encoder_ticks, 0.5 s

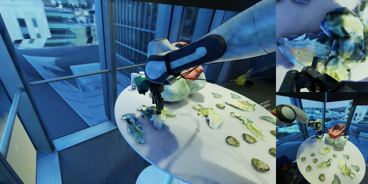R joints 24 64 -18 -61 16 119 122, 740 155 30, -4 -10 -99, 92 -39 0, 88. Camera 312 557 444, 73 -48 -48, -53 -85 5
2325,2781,1841,1353,2227,3402,3431,88

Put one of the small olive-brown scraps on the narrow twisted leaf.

2366,2609,1833,1089,2213,3492,3360,75
